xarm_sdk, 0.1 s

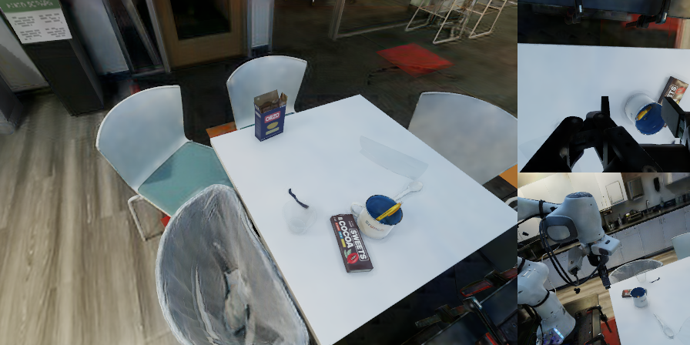R 328 -79 341, -9 21 -97, -3 98 22, 55. Camera 294 569 662, 58 -30 -76, -44 -90 2
arm.set_servo_cartesian([328.4, -79.0, 340.8, 167.4, -4.8, -177.0])
arm.set_gripper_position(530)

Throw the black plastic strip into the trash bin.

arm.set_servo_cartesian([360.4, -48.6, 315.1, 168.7, -4.5, -177.2])
arm.set_gripper_position(338)
